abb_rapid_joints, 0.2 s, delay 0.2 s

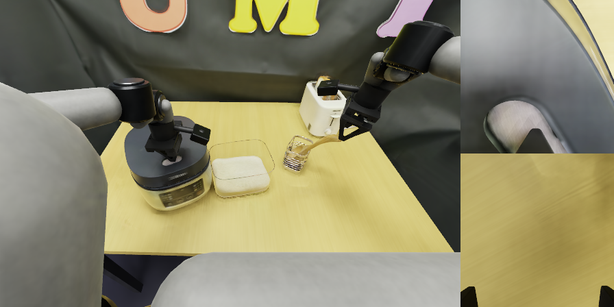R joints -54 65 -44 -123 7 72 -70, 479 -237 280, 7 10 -99, 87 -49 2, 57. L joints -52 70 -58 -127 -11 43 -73, 441 220 213, 1 0 -100, -100 5 -1, 0. Torso joints 640. Base. Camera 64 60 623, 69 0 -72, 0 -100 0
T_ROB_R: MoveAbsJ [-53.7,65.1,-44.3,-123.2,6.7,71.9,-70.1], vmax, fine, tool0;
T_ROB_R: g_MoveTo 56.8;
T_ROB_L: MoveAbsJ [-52.4,69.9,-58.4,-127.5,-10.7,43.1,-73.4], vmax, fine, tool0;
T_ROB_L: g_MoveTo 0.0;
Set_torso [640.0];
Set_base [0.0,0.0,0.0];

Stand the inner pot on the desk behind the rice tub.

T_ROB_R: g_MoveTo 57.8;
T_ROB_L: MoveAbsJ [-58.5,82.5,-58.1,-141.4,-3.2,44.5,-71.1], vmax, fine, tool0;
T_ROB_L: g_MoveTo 25.7;
Set_base [0.2,0.0,0.0];
